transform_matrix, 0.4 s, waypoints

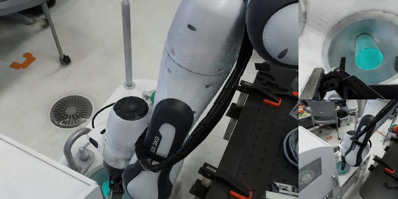R 583 176 25, 16 12 -98, -60 80 1, 79. Camera 309 438 820, 33 -56 -76, -86 -50 0
matrix: -0.783 -0.602 0.157 0.583 -0.589 0.798 0.125 0.176 -0.200 0.005 -0.980 0.025; gripper: 0.079

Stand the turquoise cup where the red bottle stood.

matrix: -0.783 -0.601 0.157 0.590 -0.588 0.799 0.126 0.181 -0.201 0.006 -0.980 -0.015
